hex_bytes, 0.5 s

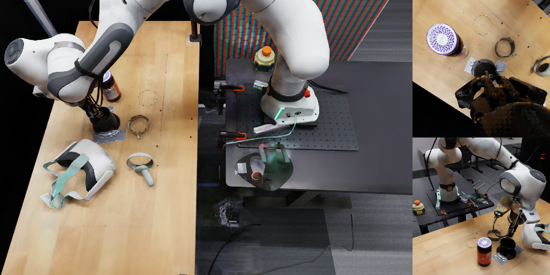R -392 797 506, 20 97 12, 60 -3 -80, 24. Camera 904, -1 89 45, 100 1 0

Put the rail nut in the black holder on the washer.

8017F880B800800800FFF
